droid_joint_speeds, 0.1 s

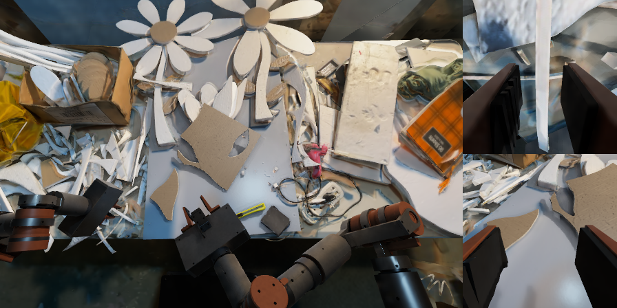R joints -14 83 30 -114 31 99 60, 537 11 191, 68 47 -56, 57 -82 0, 43. L joints -142 -63 143 -119 -66 116 -147, 531 286 58, -1 -2 -100, 87 -49 0, 24. Torso joints 371. Base. Camera 500 -73 783, 29 -1 -96, 2 -100 1

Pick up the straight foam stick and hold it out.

[0.00, 0.00, 0.00, 0.00, 0.00, 0.00, 0.00, 0.41, 0.11, 0.02, 0.04, -0.01, 0.12, -0.07, 0.03, 0.67, 0.000, 0.000, 0.000, 0.00]
